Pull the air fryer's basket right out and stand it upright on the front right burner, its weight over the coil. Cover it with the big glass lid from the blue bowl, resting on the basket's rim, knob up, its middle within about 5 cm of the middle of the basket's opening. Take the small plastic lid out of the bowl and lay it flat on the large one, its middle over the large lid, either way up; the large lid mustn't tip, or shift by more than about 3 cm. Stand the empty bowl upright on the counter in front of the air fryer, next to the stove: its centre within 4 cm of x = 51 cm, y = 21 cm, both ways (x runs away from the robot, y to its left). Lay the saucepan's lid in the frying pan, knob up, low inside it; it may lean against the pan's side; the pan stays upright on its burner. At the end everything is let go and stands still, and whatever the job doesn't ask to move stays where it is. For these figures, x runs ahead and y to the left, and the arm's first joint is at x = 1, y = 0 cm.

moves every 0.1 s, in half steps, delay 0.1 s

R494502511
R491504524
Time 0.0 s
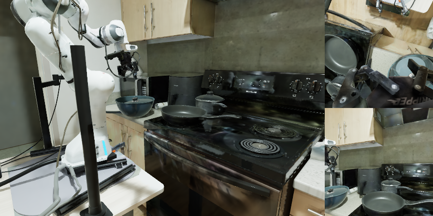C514 R450536543521598495419520555088e392454436

R479508554498502500495
R468510582498504500495
R454514620498504500490
R447518646496506503494
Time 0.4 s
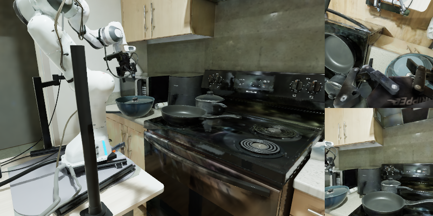C514 R446537551522597494419522555083e395452443

R444522663495506503489
R446524673495506503494
R447524677495506503488
R446524679495506503494
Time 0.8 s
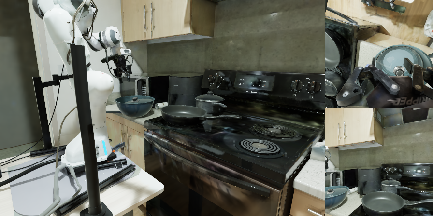C514 R435541572523597492420523556071e405448462

R445524677493508504489
R443522675493508504495
R440522674491508506489
R439524674491508506494
